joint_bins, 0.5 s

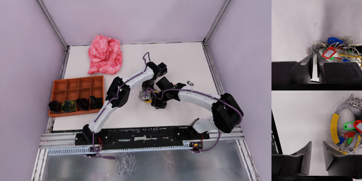R joints 39 80 44 -33 -24 -46, 181 -97 48, 0 52 -85, 100 0 -1, 32. L joints -51 143 128 -75 -16 -36, 308 -33 29, 22 17 -96, -23 -95 -22, 8. Camera -177 47 947, 47 -2 -89, -5 -100 0

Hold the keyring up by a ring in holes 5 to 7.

128 128 128 128 128 128 91 128 129 128 128 129 129 0
